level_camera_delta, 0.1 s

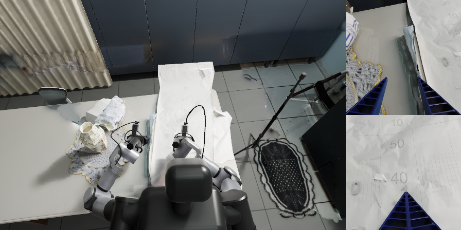R 48 1269 638, 5 73 68, 100 2 -9, 2. L -232 1208 625, 11 67 73, 99 0 -15, 60. Camera 1323, -2 84 54, 100 3 0

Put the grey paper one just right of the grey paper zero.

R452501516501495502498 L500500500500500500501
